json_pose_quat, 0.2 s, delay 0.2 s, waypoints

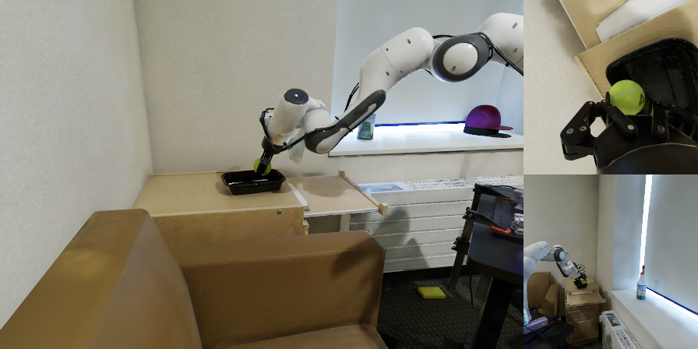R 854 191 68, 55 -26 -79, -26 85 -45, 65. Camera 183 1073 424, 57 -75 -33, -80 -61 0
{"arm": {"position": [0.854, 0.191, 0.068], "rotation": [0.257, -0.191, 0.928, -0.191], "gripper": 0.065}}

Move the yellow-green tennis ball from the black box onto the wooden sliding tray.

{"arm": {"position": [0.842, 0.185, 0.105], "rotation": [0.238, -0.186, 0.932, -0.199], "gripper": 0.025}}
